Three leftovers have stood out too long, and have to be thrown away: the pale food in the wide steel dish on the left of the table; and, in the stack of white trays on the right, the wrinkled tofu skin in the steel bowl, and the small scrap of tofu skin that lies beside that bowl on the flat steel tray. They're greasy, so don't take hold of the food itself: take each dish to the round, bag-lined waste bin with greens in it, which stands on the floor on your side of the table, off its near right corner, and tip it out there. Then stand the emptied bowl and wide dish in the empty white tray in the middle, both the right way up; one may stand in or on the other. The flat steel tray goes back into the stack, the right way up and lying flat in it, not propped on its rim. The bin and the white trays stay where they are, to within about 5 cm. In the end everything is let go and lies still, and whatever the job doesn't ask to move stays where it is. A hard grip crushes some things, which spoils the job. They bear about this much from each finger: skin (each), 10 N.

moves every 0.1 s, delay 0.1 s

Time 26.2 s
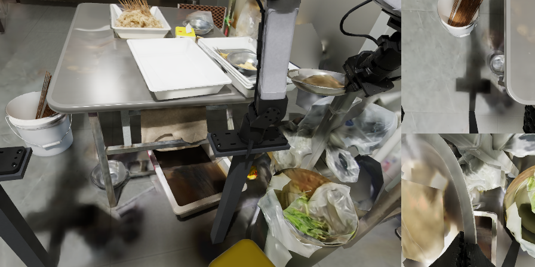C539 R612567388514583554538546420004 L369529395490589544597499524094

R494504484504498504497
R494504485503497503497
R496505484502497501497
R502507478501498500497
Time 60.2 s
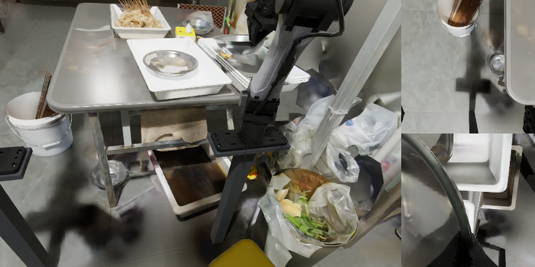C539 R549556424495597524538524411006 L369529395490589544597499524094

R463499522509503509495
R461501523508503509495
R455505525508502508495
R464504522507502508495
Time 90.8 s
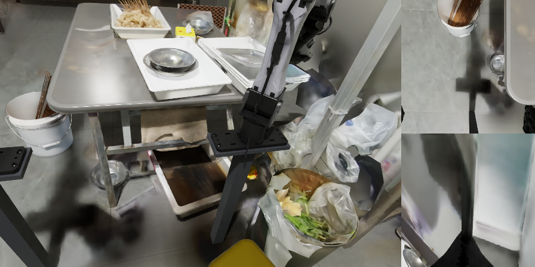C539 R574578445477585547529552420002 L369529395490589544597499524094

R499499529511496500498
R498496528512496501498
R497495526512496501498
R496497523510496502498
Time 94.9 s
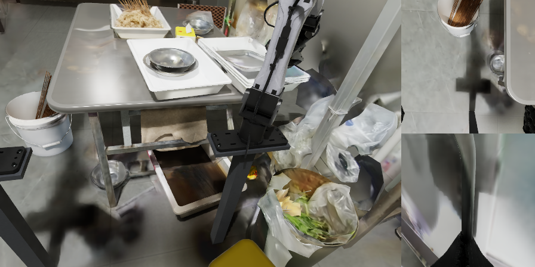C539 R573585455478583551534555424002 L369529395490589544597499524094

R505532487487502495500
R506532485486502495500
R506531484486502495500
R506529484486502495500
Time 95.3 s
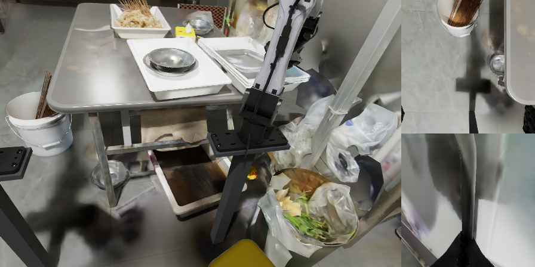C539 R573587456477584550534555424003 L369529395490589544597499524094

R506527483487502495500
R506526483487502495500
R506526483487502495500
R506526483487502495500
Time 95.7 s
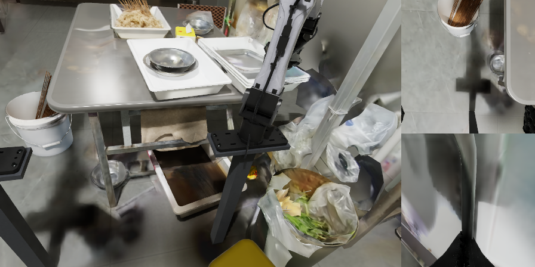C539 R573588456477584550534555424003 L369529395490589544597499524094

R506524483488502495500
R507518485490502494507
R507513486491502495500
R507512487492503496500
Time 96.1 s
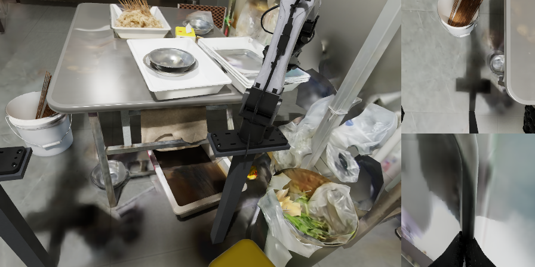C539 R573591455478586546535551422004 L369529395490589544597499524094

R506509488494502497500
R504506490495502498500
R502504492496501499507
R500503494
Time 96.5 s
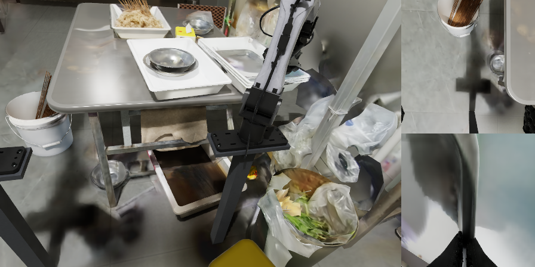C539 R575593453482589542536546419006 L369529395490589544597499524094

R499502496
R498500499
R497499500
R497499501
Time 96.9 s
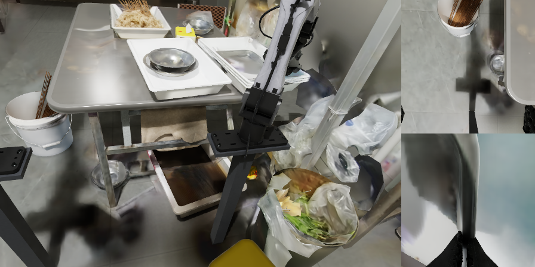C539 R575594452483590540536543417006 L369529395490589544597499524094

R497499501
R498499501
R498499501
R498499501
R497499501
R497499501
R497499501
R498499501501500501522
R498499501501500501522
R500497504503500500513
R503495508504500499500
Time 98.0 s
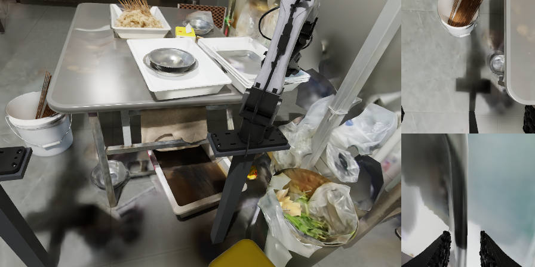C539 R574595450482591537535542416027 L369529395490589544597499524094

R503495508504500499500
R503495508504500498500
R505490504503500498500
R507485500502500498500
R509469494501500497500
R511453489499500496500
R514431491501500495500
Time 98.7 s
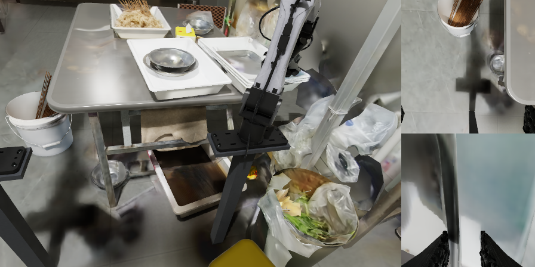C539 R573594447480592533535539414027 L369529395490589544597499524094

R516416496503500493500
R514424497503500494500
R509439494501500495500
R505462493500500497500
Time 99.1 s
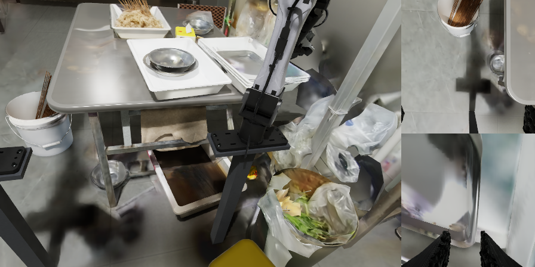C539 R577575445483593532536537414027 L369529395490589544597499524094

R505475496502500497500
R506481501504500496500
R509481506507500495500
R510480509508500494500
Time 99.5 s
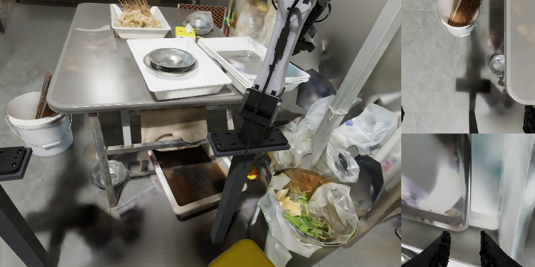C539 R575572442480594526535532412027 L369529395490589544597499524094

R510480511509500494500
R509481510508500494500
R507486509507500496500
R505493507504500497500
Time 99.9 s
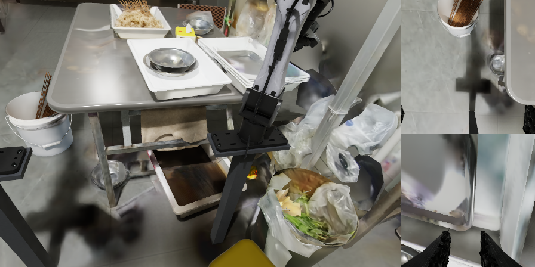C539 R577569442483594530536534413027 L369529395490589544597499524094

R504499504
R502500504
R502500504
R502500504
R502500503
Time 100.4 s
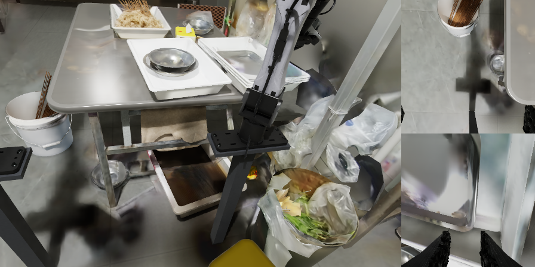C539 R577567443484594532537535414027 L369529395490589544597499524094

R501501503
R501501502
hold
hold
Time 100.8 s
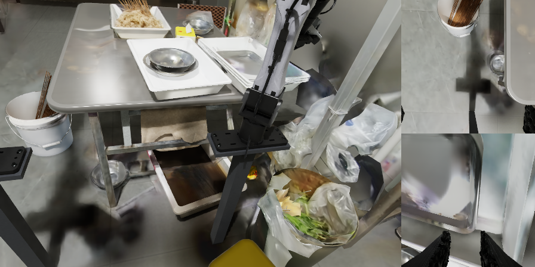C539 R578567444485593533537536414027 L369529395490589544597499524094

hold
hold
hold
hold
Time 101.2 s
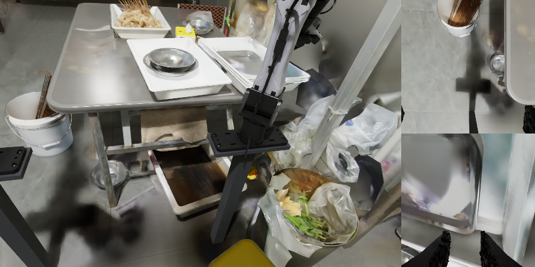C539 R578567444485593533537536415027 L369529395490589544597499524094

hold
hold
hold
hold
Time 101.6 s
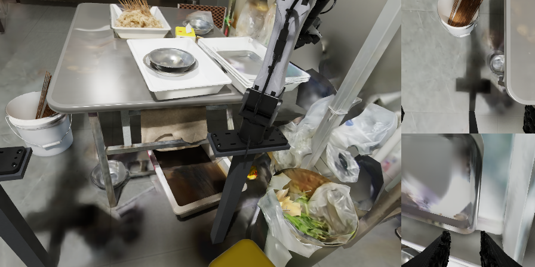C539 R578566444485593533537536415027 L369529395490589544597499524094

hold
hold
hold
hold
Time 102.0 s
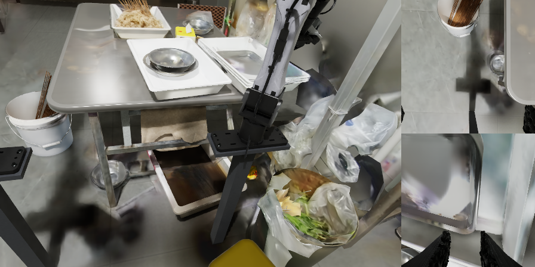C539 R578567444485593533537536414027 L369529395490589544597499524094

done
